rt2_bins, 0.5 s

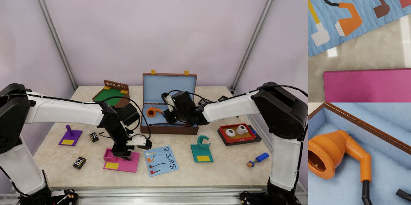R 388 -48 87, 69 41 -60, 55 -83 7, 30. L 180 120 52, -5 -27 -96, -99 14 1, 47. Camera -172 28 638, 76 -1 -65, -1 -100 1

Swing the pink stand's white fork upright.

0 128 128 128 128 128 128 169 129 118 130 179 120 123 121
